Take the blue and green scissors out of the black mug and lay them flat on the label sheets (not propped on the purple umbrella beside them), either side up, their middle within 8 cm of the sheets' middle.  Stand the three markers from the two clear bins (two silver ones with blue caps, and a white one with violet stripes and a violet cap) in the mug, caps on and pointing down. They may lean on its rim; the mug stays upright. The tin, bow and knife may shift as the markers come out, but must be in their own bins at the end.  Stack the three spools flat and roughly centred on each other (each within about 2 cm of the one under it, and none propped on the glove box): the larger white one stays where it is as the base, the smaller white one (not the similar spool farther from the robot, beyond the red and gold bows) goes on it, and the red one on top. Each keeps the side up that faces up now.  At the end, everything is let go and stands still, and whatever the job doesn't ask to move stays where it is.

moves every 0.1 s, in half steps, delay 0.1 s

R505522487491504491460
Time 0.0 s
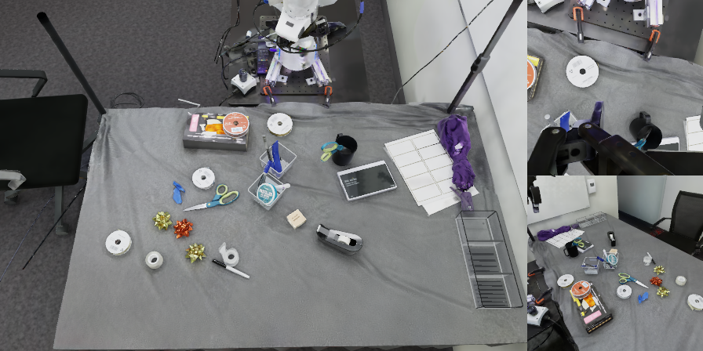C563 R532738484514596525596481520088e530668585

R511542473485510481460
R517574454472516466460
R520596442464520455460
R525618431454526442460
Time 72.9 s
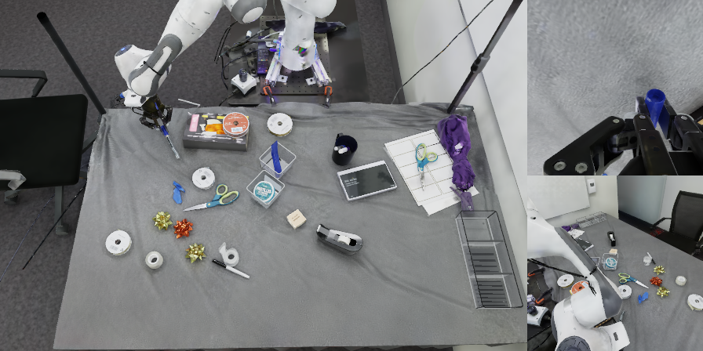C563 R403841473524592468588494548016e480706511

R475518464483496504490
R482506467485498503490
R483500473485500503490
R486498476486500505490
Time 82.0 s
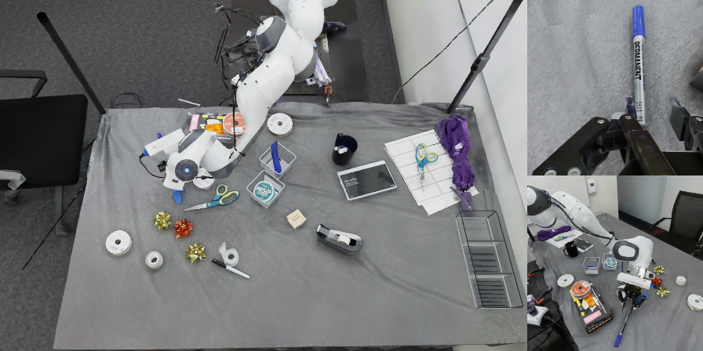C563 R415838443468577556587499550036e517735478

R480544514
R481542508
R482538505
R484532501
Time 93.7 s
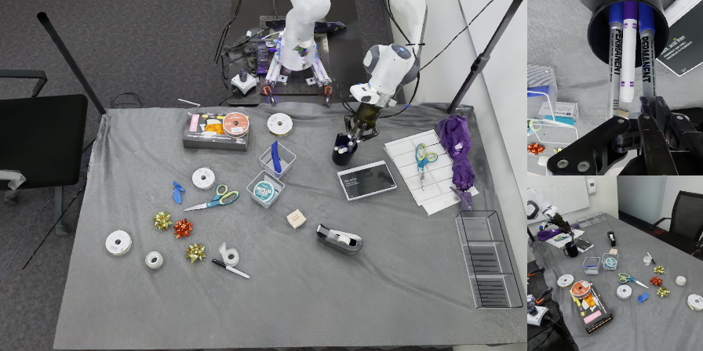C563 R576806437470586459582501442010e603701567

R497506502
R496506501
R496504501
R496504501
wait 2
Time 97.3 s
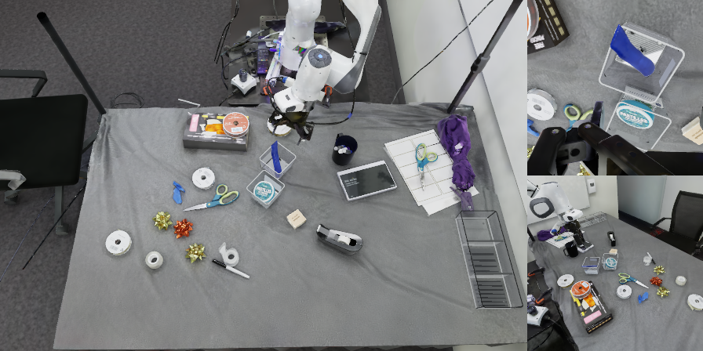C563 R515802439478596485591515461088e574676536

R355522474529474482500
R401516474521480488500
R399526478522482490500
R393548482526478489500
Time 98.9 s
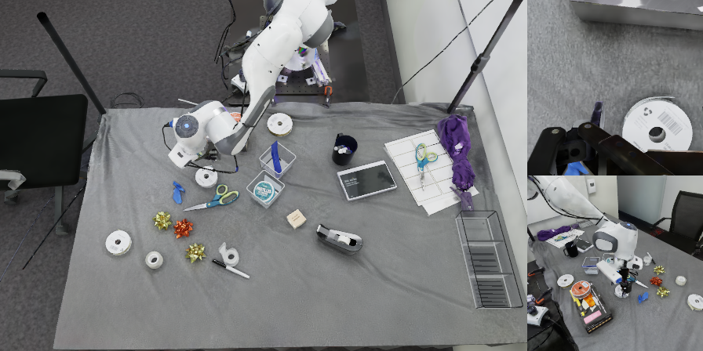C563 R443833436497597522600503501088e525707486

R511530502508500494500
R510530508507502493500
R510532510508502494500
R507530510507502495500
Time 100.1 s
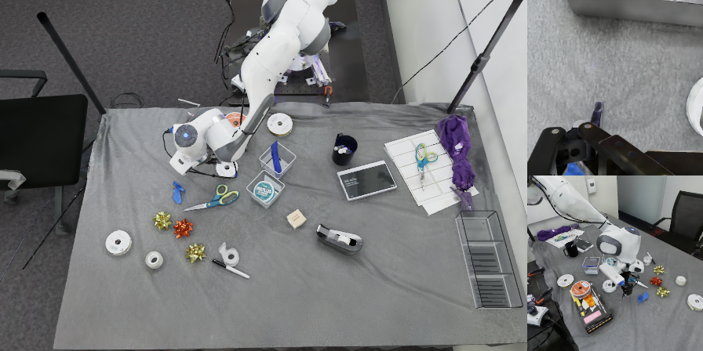C563 R444838435499597526600500501088e523712483

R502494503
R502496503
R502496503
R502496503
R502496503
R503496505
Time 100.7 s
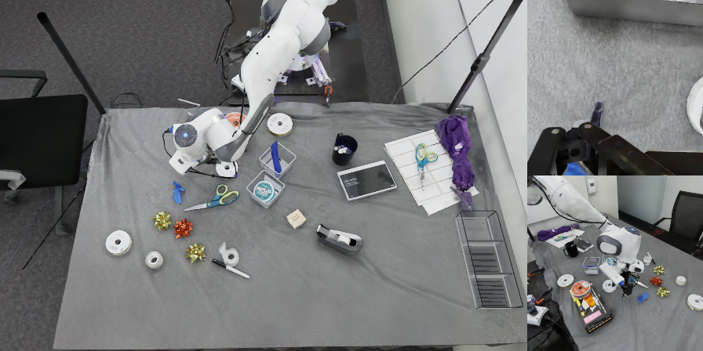C563 R443837435499597526600500501088e523712483

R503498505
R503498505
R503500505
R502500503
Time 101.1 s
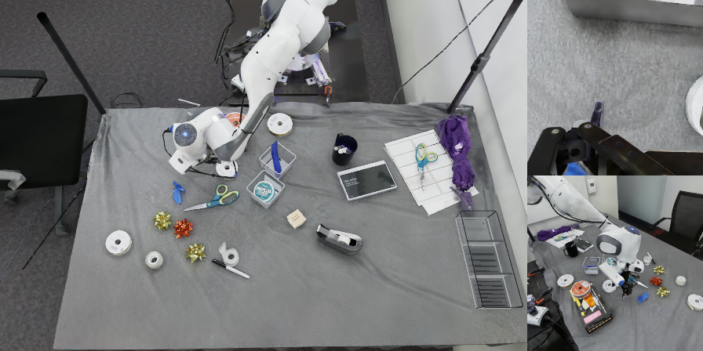C563 R444837435500597526600500500088e523711484

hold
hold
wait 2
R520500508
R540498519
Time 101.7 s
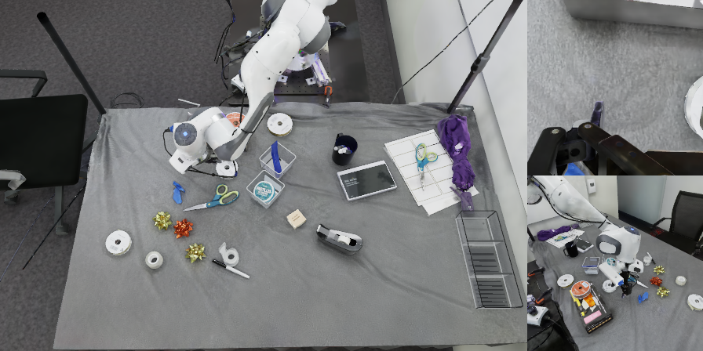C563 R444837436500597526600500500088e524710484

R563498531
R579494540
R587492544
R588488549
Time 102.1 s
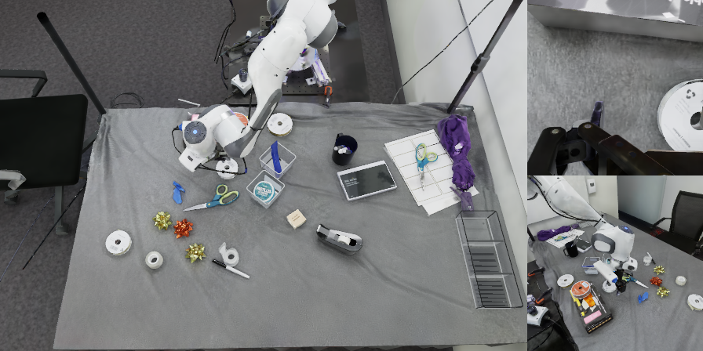C563 R454838439501596527600498501088e529706485

R571488546
R555486540
R525486529
R503488518
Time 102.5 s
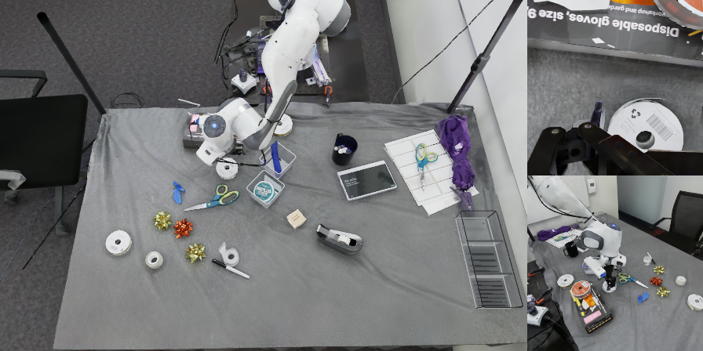C563 R467837445502596527600498501088e535700489

R489488508
R480490502
R480492499
R479492498499500506500
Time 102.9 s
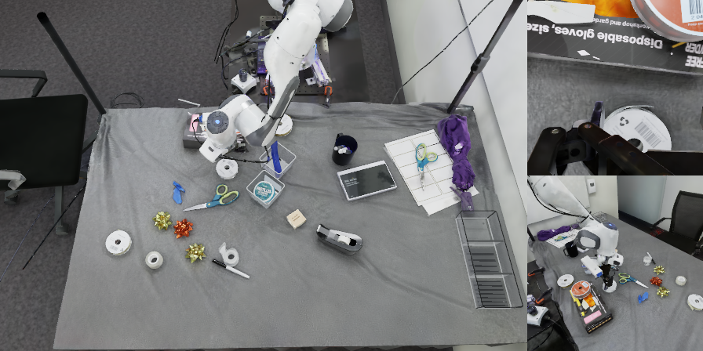C563 R468837447502596526600498501088e536698491

R484494499
R489496498
R494498499
hold
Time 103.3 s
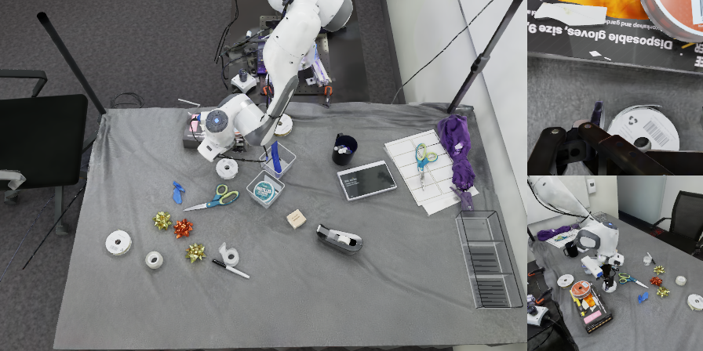C563 R466836447500597526600500501088e536697491

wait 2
R500512497
R499524496
R498540494
R498556490
R495568486
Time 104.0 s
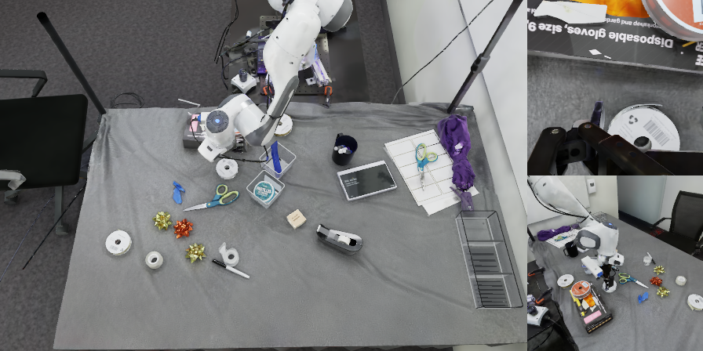C563 R466837446500597526600500501088e536698490

R492572481
R491564470
R491556460
R494544450
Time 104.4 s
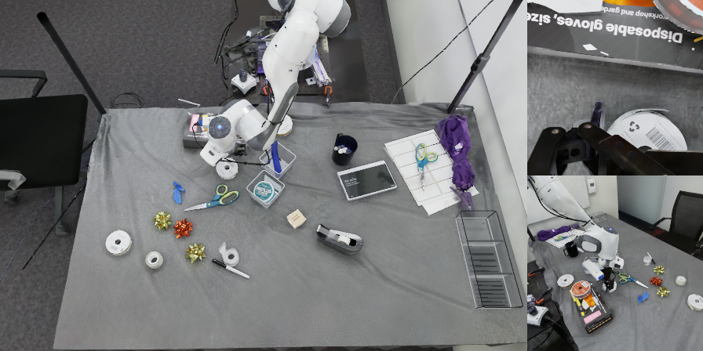C563 R466843446499596527600501502088e535702488

R495536445
R497530446
R500528451
R501526460501504494500
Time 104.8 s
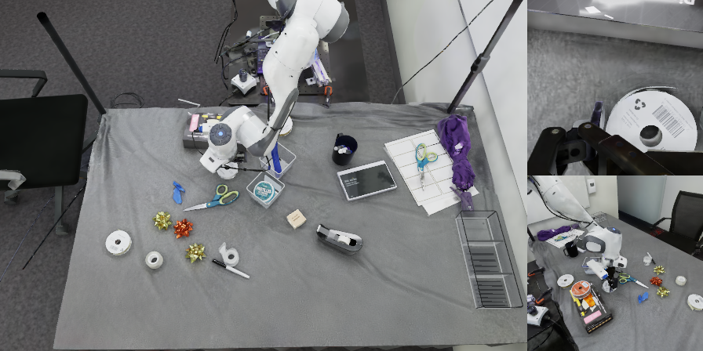C563 R466845440497597525600502502088e534705486

R503526469501504494500
R502526479503504493500
R502526486503502493500
R502526489503502493500
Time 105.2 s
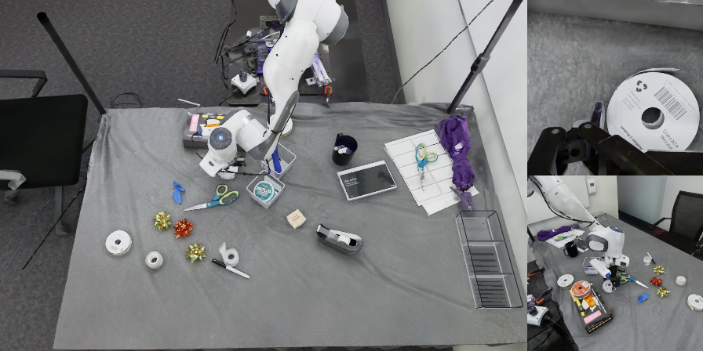C563 R466845437497597525600503502088e534707485

R503526491503502493500
R504524492503502493500
R501522492
R500516493
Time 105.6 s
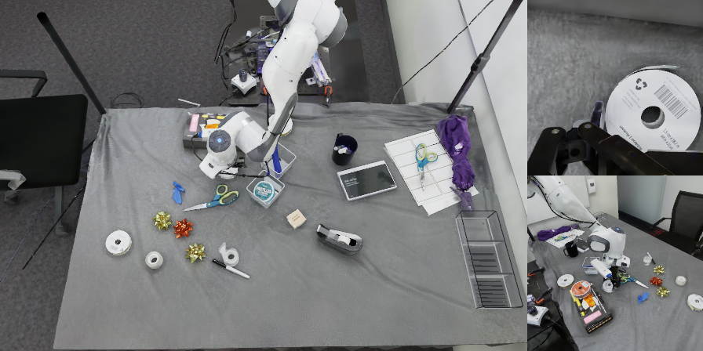C563 R466846436499596526600501501088e533708484

R499510496
R500502497
R502496499
R503494500
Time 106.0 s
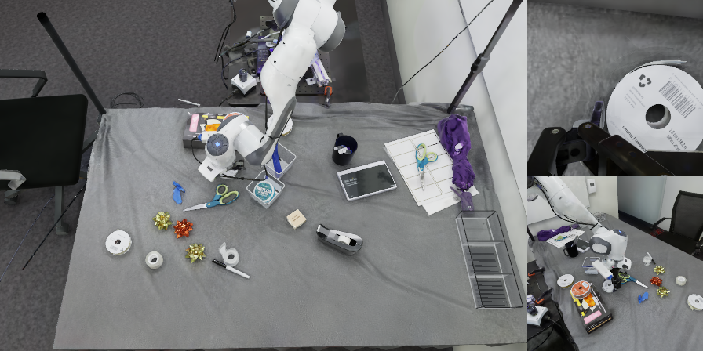C563 R466849435500596527600500500088e533711483

R503494500
R502494503
R502494503
R502494503
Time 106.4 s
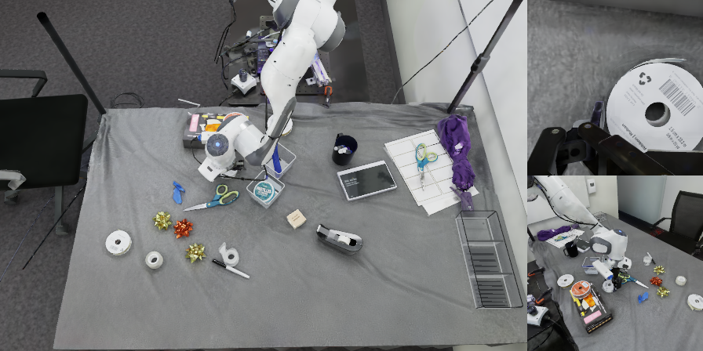C563 R466849435500596527600500501088e533711483

R502494503
R502494503
R502494503
R502496503
R502496503
R502498506
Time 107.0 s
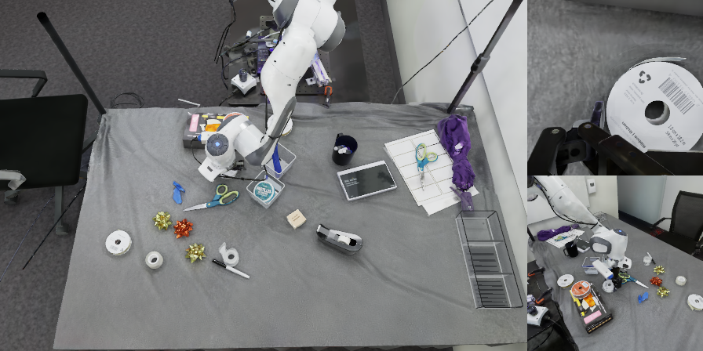C563 R466848435500597526600500501088e533711483

R502498506
R501500504
hold
hold
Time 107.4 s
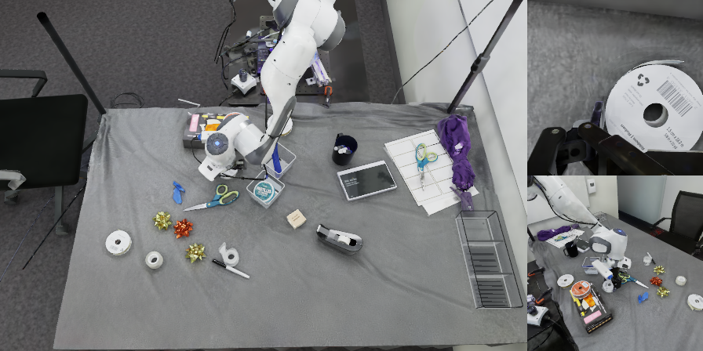C563 R466848435500596526600500501088e532710483

hold
hold
R500500500498500501465
R500500500498500501465
R500500500498500501469
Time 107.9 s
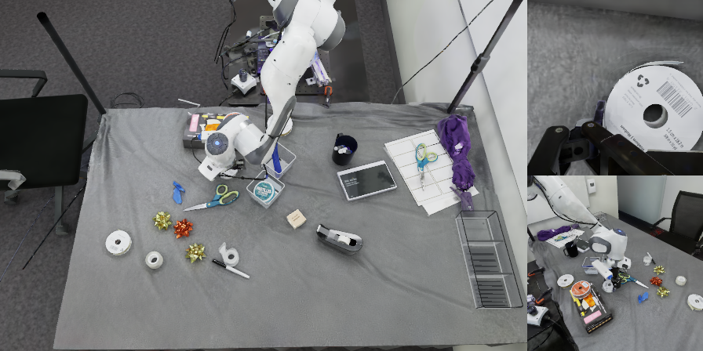C563 R466848435500596526600499501083e532710483

R500502500498500501471
R499502498498500501471
R498502497498500501471
R499502496
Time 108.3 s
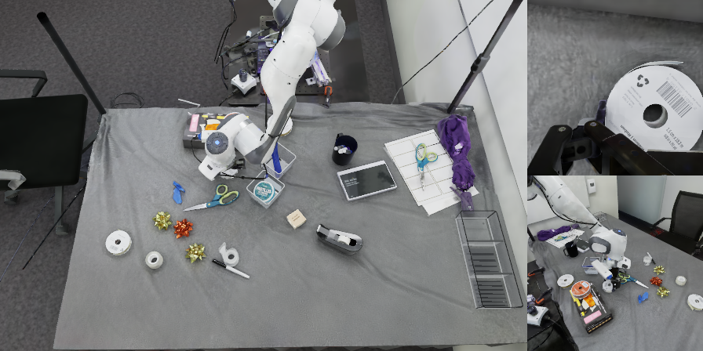C563 R466848436500596526600499501082e533710484

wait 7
R504480502
R507460507
R523426523
R535398539
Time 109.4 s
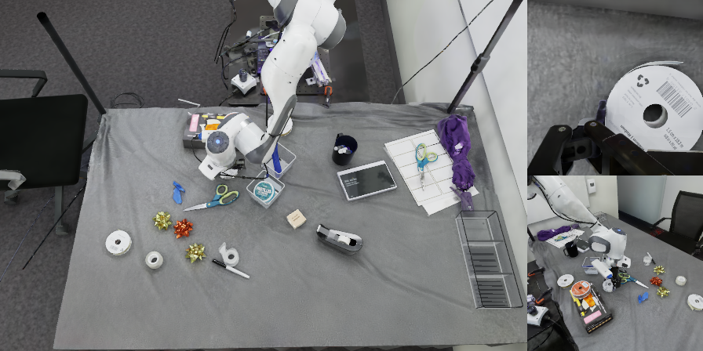C563 R466846435500597525600500501082e534708485

R557370565
R575352587
R593350606
R607354618505502497490
